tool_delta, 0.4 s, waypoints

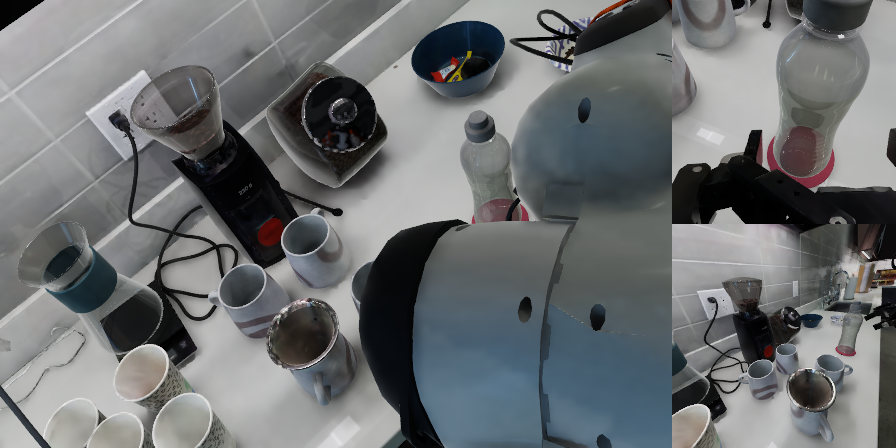R 49 697 606, -71 57 40, 47 -4 88, 88. Camera 846, -25 75 62, 95 31 0

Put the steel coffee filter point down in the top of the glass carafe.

R611382397515490448501
